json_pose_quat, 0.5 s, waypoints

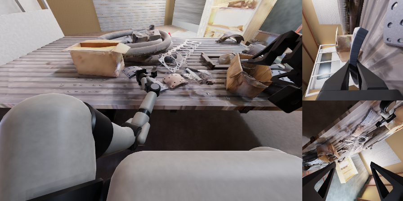R 325 -256 394, 79 4 -62, 30 85 44, 89. L 717 156 145, 87 46 -19, -17 -9 -98, 16. Base. Camera 65 61 536, 70 0 -72, 0 -100 0
{"right": {"position": [0.325, -0.256, 0.394], "rotation": [0.416, 0.241, 0.866, 0.139], "gripper": 0.089}, "left": {"position": [0.717, 0.156, 0.145], "rotation": [0.544, -0.661, 0.400, -0.328], "gripper": 0.016}, "base": [0.000, 0.000, 0.000]}

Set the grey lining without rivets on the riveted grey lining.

{"left": {"rotation": [0.543, -0.661, 0.400, -0.328], "gripper": 0.000}, "base": [-0.001, -0.024, 0.012]}
